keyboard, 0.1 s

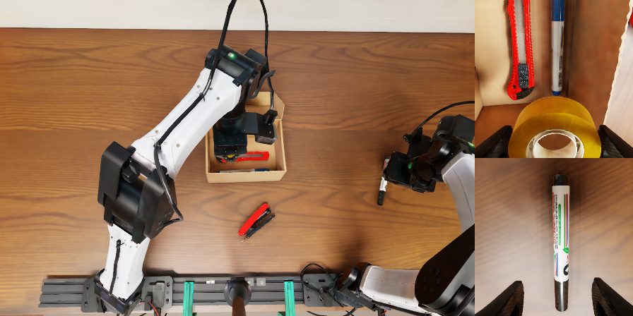R 416 716 204, 5 99 15, 95 0 -30, 43. L 5 657 251, 2 98 -19, 4 -19 -98, 55. Camera 788, 3 94 33, 100 -3 0

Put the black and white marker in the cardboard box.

R> f8 s2 L> f8 k1 x41
